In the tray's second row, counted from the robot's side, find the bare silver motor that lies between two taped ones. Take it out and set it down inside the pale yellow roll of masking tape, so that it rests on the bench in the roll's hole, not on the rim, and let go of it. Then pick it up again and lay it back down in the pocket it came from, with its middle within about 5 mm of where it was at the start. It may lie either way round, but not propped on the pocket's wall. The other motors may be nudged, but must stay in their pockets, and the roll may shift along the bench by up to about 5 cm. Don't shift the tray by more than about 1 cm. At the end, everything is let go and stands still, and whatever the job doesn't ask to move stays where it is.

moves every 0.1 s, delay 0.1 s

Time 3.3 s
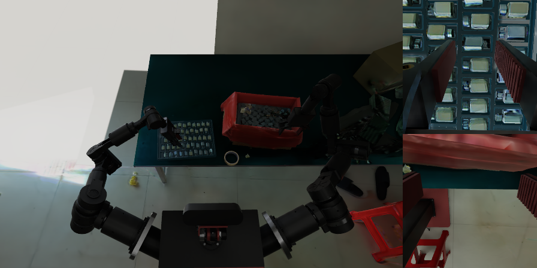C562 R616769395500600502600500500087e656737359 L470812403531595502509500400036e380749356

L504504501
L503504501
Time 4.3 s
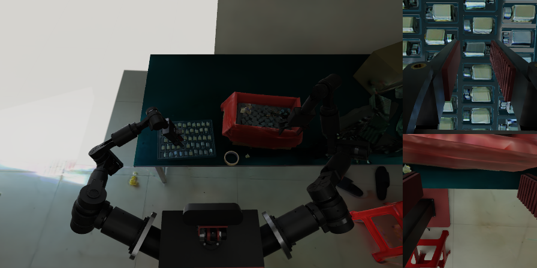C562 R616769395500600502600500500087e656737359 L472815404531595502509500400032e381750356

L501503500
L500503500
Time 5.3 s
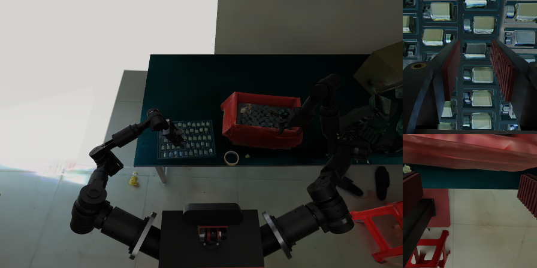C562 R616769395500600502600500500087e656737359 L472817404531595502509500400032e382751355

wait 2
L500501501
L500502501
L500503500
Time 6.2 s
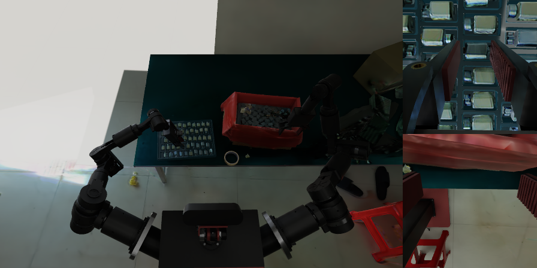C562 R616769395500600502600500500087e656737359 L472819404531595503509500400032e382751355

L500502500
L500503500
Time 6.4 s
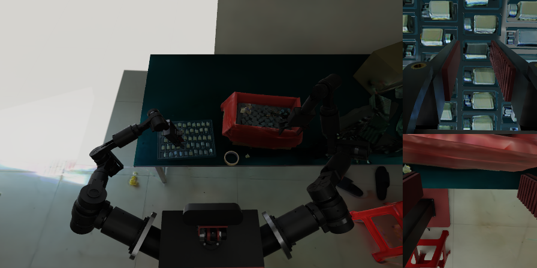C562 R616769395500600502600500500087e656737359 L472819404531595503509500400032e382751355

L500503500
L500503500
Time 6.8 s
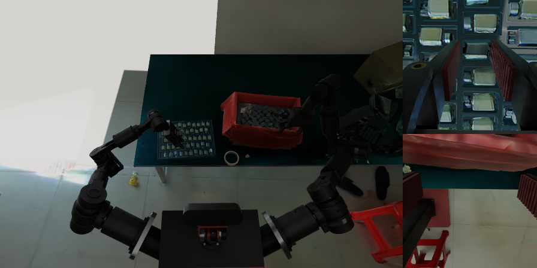C562 R616769395500600502600500500087e656737359 L472820404531595503509500400032e382752355

L500503500
L500503500
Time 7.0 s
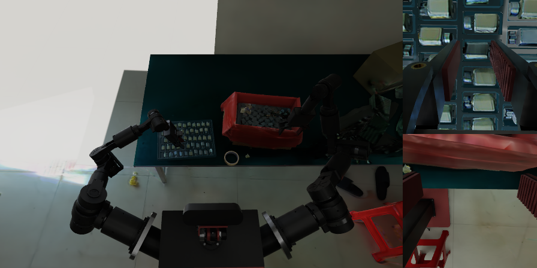C562 R616769395500600502600500500087e656737359 L472820404531595503509500400032e382752355

L500502500
L500500500
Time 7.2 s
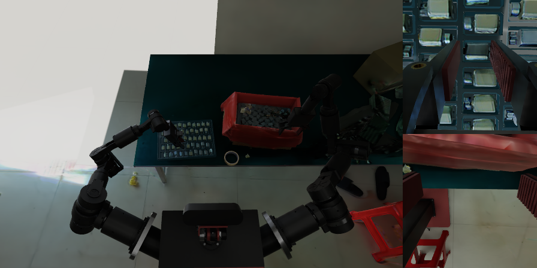C562 R616769395500600502600500500087e656737359 L473821405532595503509500400032e382752355

hold
L500500500
hold
L500496499
L499492499
L499494500
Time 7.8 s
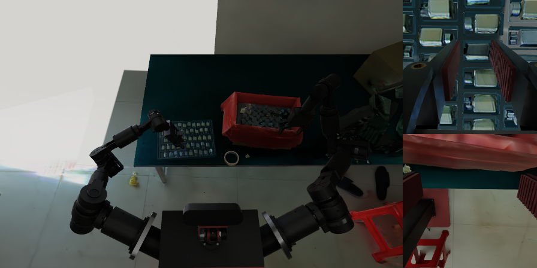C562 R616769395500600502600500500087e656737359 L473820404531595503509500400032e382752355

L500498500
hold
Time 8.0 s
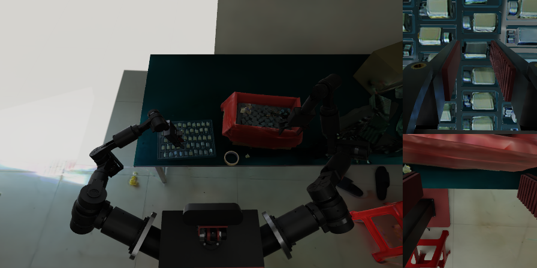C562 R616769395500600502600500500087e656737359 L472820404531595502508500400032e382751355

hold
L500500500
L501501500
hold
L501502500
L500502500
L500502500
L500502500
hold
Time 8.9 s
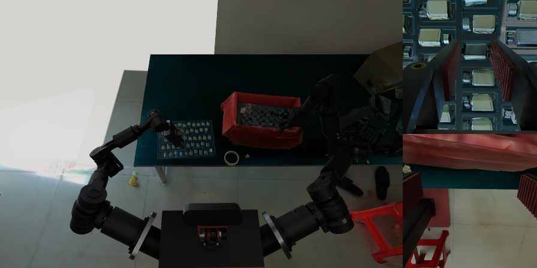C562 R616769395500600502600500500087e656737359 L473820404531595502508500400032e382752355

hold
hold
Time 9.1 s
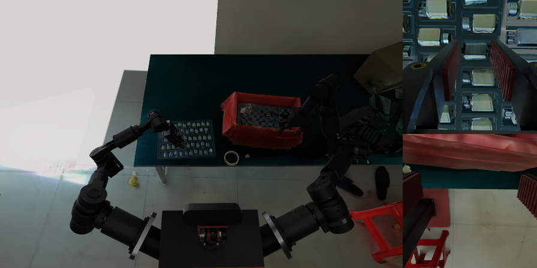C562 R616769395500600502600500500087e656737359 L473820404531595502509500400032e382752355

hold
L500501501
L500502501
L500503500
L500503500
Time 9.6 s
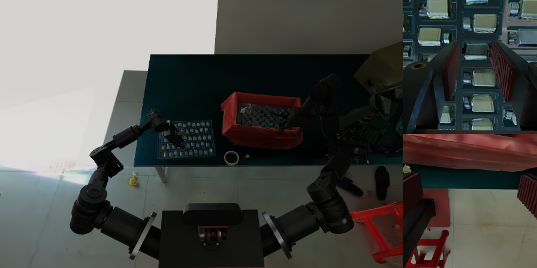C562 R616769395500600502600500500087e656737359 L473821404531595503509500400032e382752355

hold
hold
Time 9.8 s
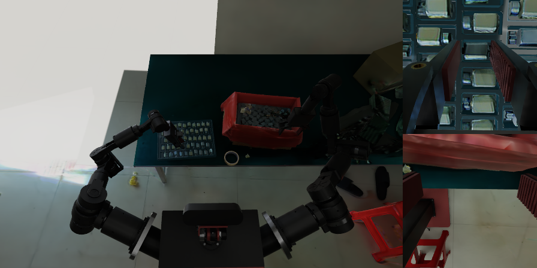C562 R616769395500600502600500500087e656737359 L473821404531595502509500400032e382752354

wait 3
L500500500500500500495
L500500500500500500495
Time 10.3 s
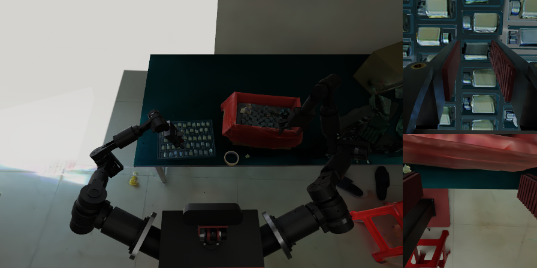C562 R616769395500600502600500500087e656737359 L473821404531595502509500400031e382752354

L500500500500500500492
L500500500500500500492
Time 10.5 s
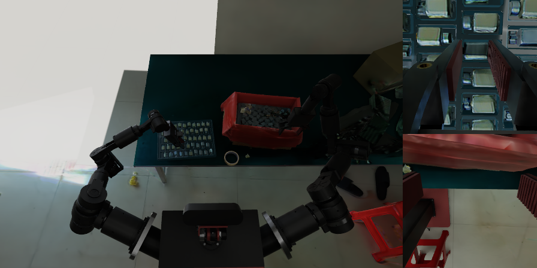C562 R616769395500600502600500500087e656737359 L473821404531595502509500400026e382752354

L500500500500500500492
L500500500500500500492
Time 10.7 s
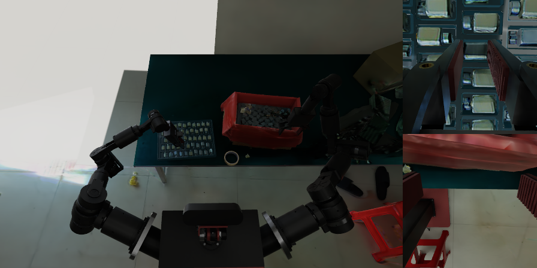C562 R616769395500600502600500500087e656737359 L473821404531595503509500400025e382752354

L500500500500500500495
L500500500500500500506
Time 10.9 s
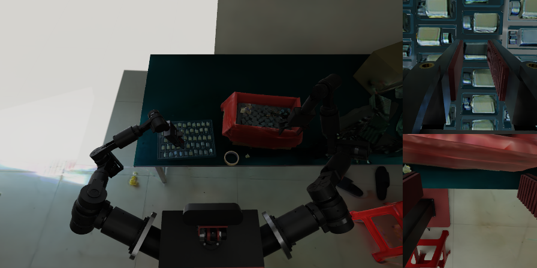C562 R616769395500600502600500500087e656737359 L473821404531595503509500400025e382752354

L500493500
L500486500
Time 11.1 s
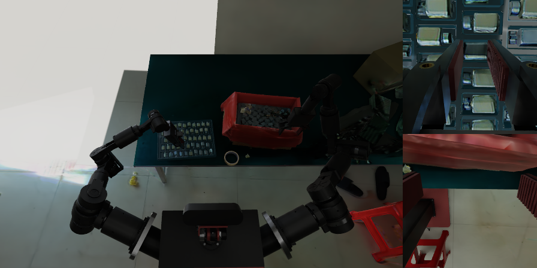C562 R616769395500600502600500500087e656737359 L473821404531595502509500400025e382752355

L500477500
L500470501
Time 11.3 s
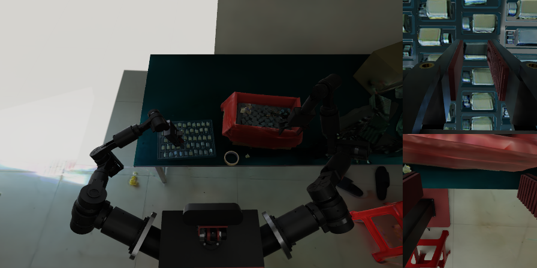C562 R616769395500600502600500500087e656737359 L472818404531595502508500400025e382751355

L500480501
L501493501
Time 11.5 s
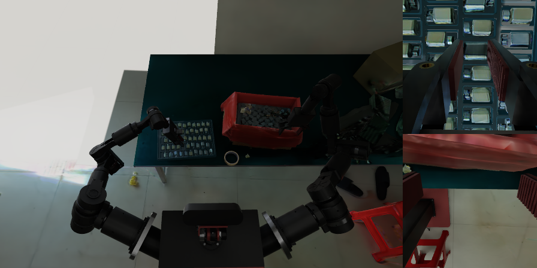C562 R616769395500600502600500500087e656737359 L473813404531595503508500400025e382749357

hold
hold
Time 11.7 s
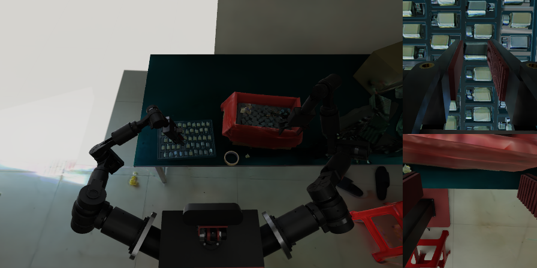C562 R616769395500600502600500500087e656737359 L473811405532595503508500400025e382748357

L507501498e504499501
L527502492498498499500e516496506
L552502485497497499500e532491511
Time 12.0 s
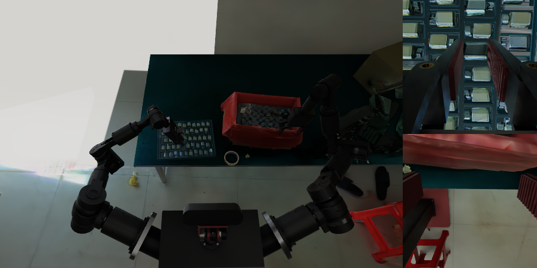C562 R616769395500600502600500500087e656737359 L475812404531595502510499400025e384748358

L574501478497496499500e548485515
L584501472497495500500e558479514
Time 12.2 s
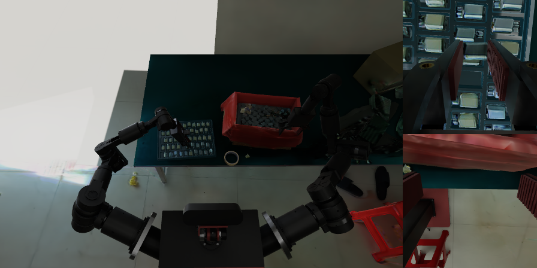C562 R616769395500600502600500500087e656737359 L487813401532595501514496401025e391746360

L587501469498494501500e564473512
L585500468500493501500e567469507
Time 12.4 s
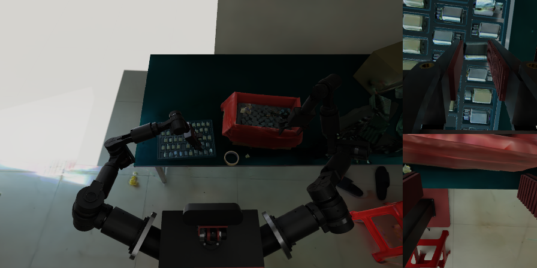C562 R616769395500600502600500500087e656737359 L505813394532595500519494402025e404741363

L577499471502493501500e565467501
L563500477504493502500e559468496
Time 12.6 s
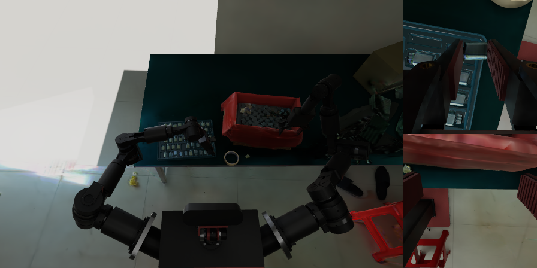C562 R616769395500600502600500500087e656737359 L522814388531595502526493404025e417735364

L551498484505493502500e550471492
L539497489505494501500e539477491
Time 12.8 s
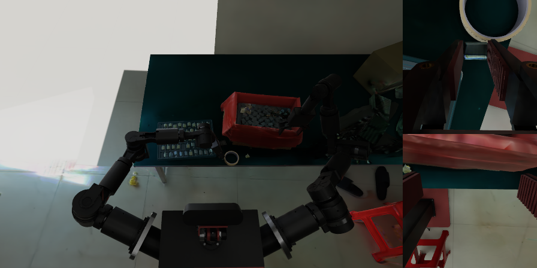C562 R616769395500600502600500500087e656737359 L534814384530595506532496405025e428729364

L523497494503497500500e522486494
L509499498e508494498
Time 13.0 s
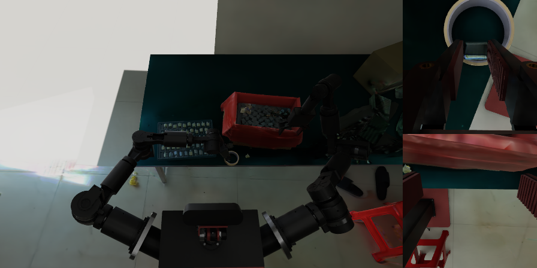C562 R616769395500600502600500500087e656737359 L541813382529595510535499407025e435725362

hold
hold
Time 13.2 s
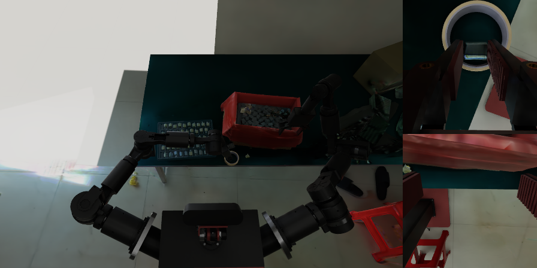C562 R616769395500600502600500500087e656737359 L543813382529595511536499407025e437724362

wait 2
L503502500
L506505500
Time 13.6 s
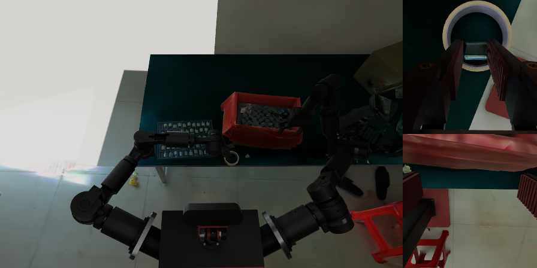C562 R616769395500600502600500500087e656737359 L543813382529595511536500407025e437723362

L506505500
L503505500
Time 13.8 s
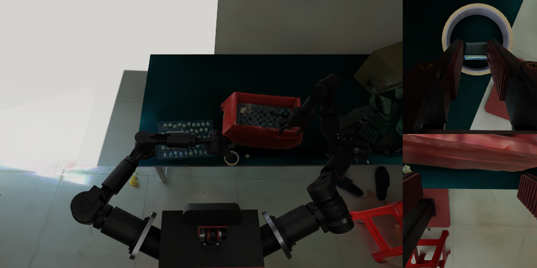C562 R616769395500600502600500500087e656737359 L544814382529595511537499407025e438724361

L502506500
L502507500
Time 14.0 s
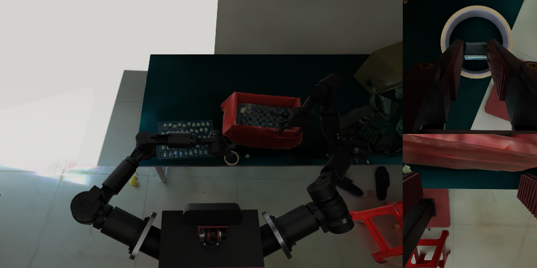C562 R616769395500600502600500500087e656737359 L545815382529595511537499407025e439724360

L502507501
L501504500
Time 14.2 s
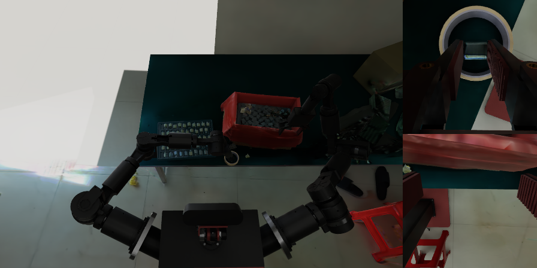C562 R616769395500600502600500500087e656737359 L545816383529595511536499407025e440725360

L501503500
L501504500
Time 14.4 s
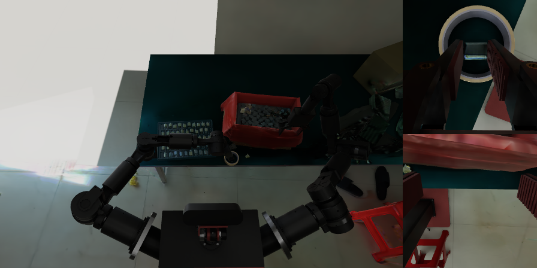C562 R616769395500600502600500500087e656737359 L545817383529595511536499407025e440725360

L501505500
L501504500e502495500
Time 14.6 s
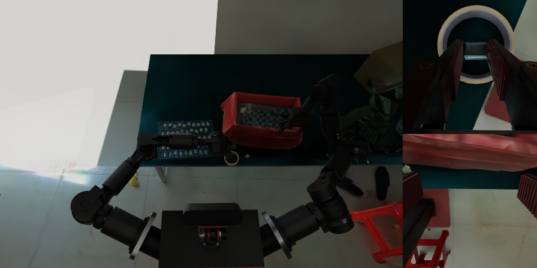C562 R616769395500600502600500500087e656737359 L546818383529595511537499407025e440725360

L501504500e502494500
L501503501
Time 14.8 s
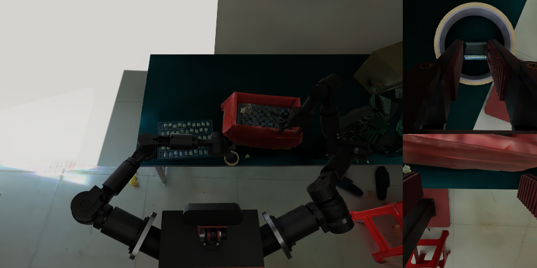C562 R616769395500600502600500500087e656737359 L546819382529595510536499407025e441725359

L501503501
L500502501
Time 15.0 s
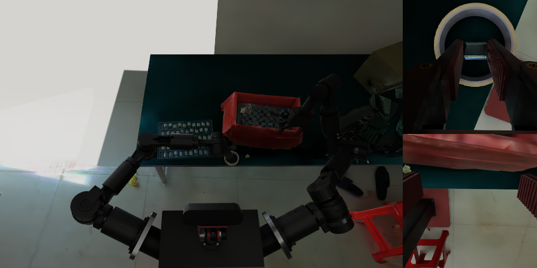C562 R616769395500600502600500500087e656737359 L546820383529595511536499407025e441725359

L500502500
L501503500
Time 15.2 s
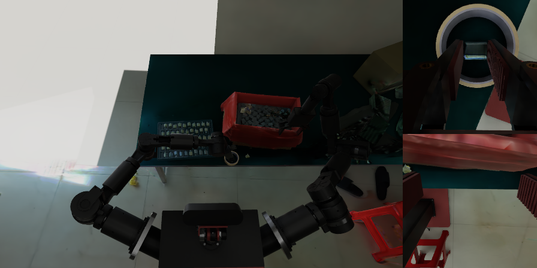C562 R616769395500600502600500500087e656737359 L546820383529595511536500407025e441725359

L501503500
L500502500
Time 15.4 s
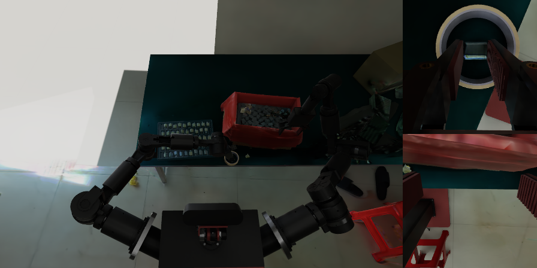C562 R616769395500600502600500500087e656737359 L546820383529595511536500407025e441725359

L500502500
L501503500
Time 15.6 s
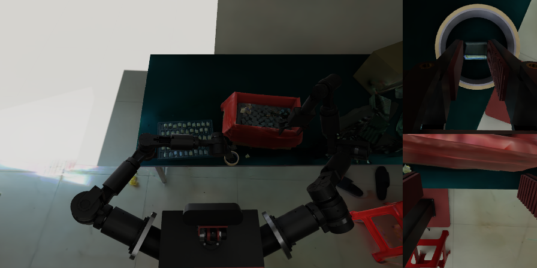C562 R616769395500600502600500500087e656737359 L546820383529595511536500407025e441725359

L501503500
L500503500e501495501
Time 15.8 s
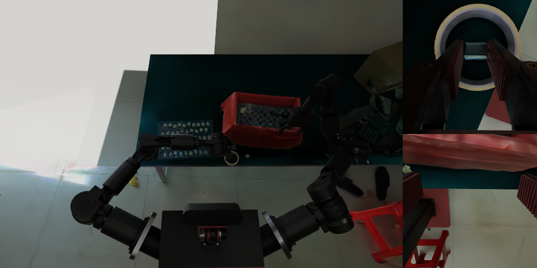C562 R616769395500600502600500500087e656737359 L546821383529595511536500407025e442725359

L500502500e501494501
hold
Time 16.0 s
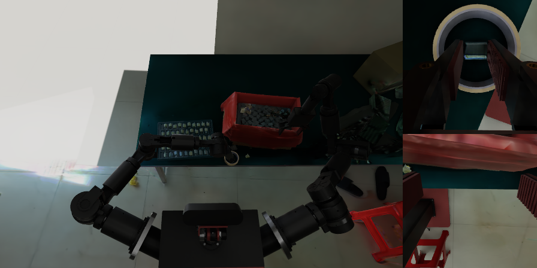C562 R616769395500600502600500500087e656737359 L547822383529595511536499407025e442724359

hold
hold
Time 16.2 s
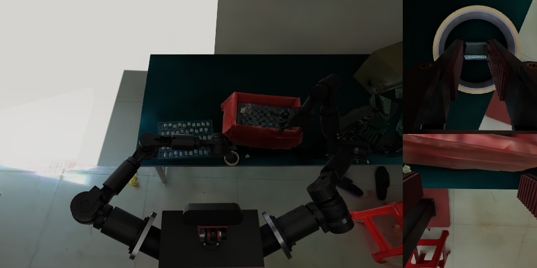C562 R616769395500600502600500500087e656737359 L547822383529595511536500407025e442724359

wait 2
L500500500500500500514
L500499500500500500510
